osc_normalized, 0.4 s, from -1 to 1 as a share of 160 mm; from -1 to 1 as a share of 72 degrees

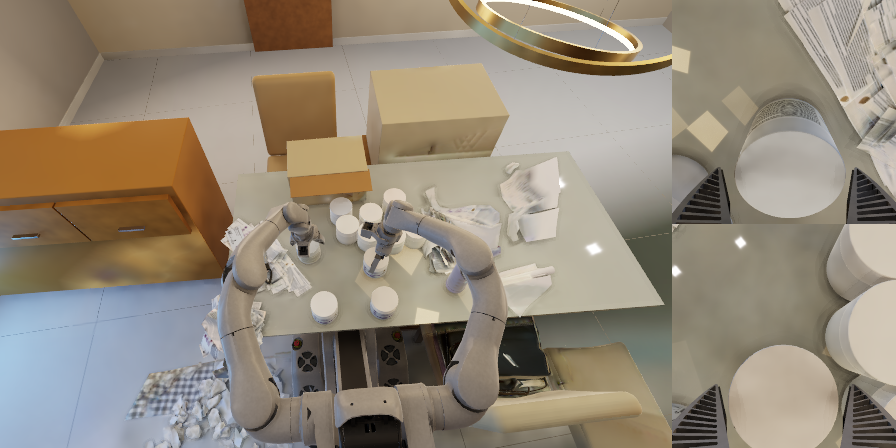R 589 -130 87, 7 13 -99, 91 -42 1, 119. L 682 143 88, 31 -1 -95, 3 100 0, 119. Camera -80 48 1338, 56 -2 -83, -7 -100 -2

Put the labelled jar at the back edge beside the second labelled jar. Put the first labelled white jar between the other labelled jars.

[0.003, 0.000, -0.043, 0.000, 0.000, 0.000, -1.00, 0.000, 0.002, -0.046, 0.000, 0.000, 0.000, -1.00]
